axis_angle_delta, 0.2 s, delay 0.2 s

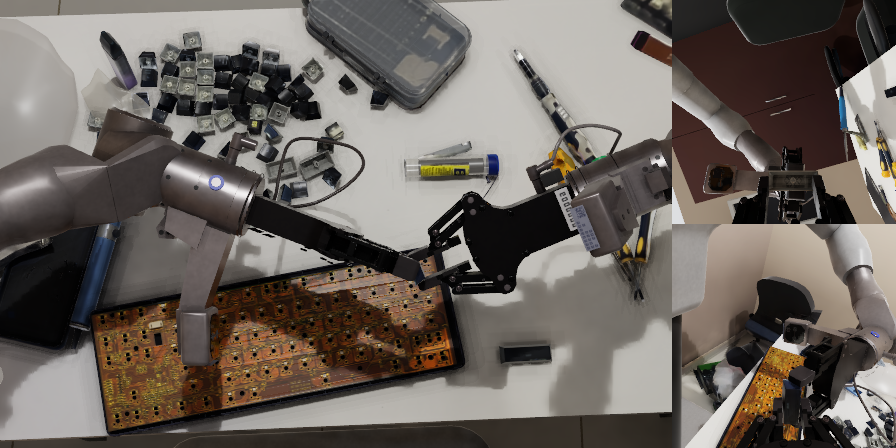R 302 -96 179, -30 93 -22, 90 36 27, 16. L 304 -77 182, -39 -92 -2, 26 -9 -96, 41. Camera 100 -12 1084, 26 -1 -97, -4 -100 0

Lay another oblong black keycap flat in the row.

right position: -0.1 0.0 0.0; rotation: -0.19 -0.42 0.89 0.4; gripper: 1.0
left position: 0.1 0.0 0.0; rotation: 0.33 0.06 0.94 0.1; gripper: 5.6
